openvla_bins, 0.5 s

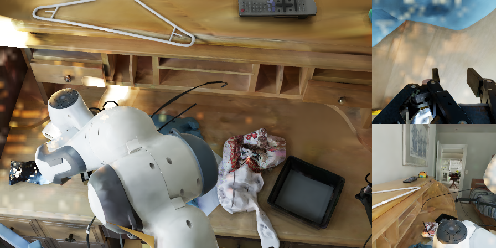R -273 141 1463, 2 57 82, 27 79 -55, 39. Camera 1352, 0 -56 -83

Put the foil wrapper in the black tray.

139 132 132 129 127 128 117
